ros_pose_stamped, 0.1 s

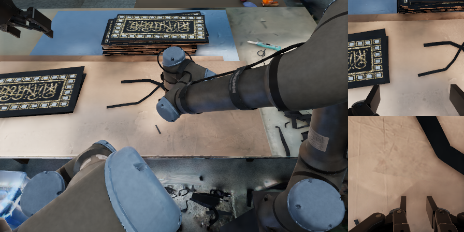R 416 21 32, 0 0 -100, 21 -98 0, 28. L 373 403 439, 50 0 -87, 0 -100 0, 88. Camera -113 -2 762, 57 3 -82, 3 -100 -1
right_pose: {position: {x: 0.4163, y: 0.0214, z: 0.0324}, orientation: {x: 0.994, y: 0.106, z: 0.001, w: 0.001}}
right_gripper: {position: 0.0276}
left_pose: {position: {x: 0.3732, y: 0.4028, z: 0.4387}, orientation: {x: 0.966, y: 0.001, z: 0.258, w: 0.002}}
left_gripper: {position: 0.0876}

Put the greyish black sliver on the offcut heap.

right_pose: {position: {x: 0.3600, y: 0.0751, z: 0.0244}, orientation: {x: 0.978, y: 0.208, z: 0.001, w: 0.002}}
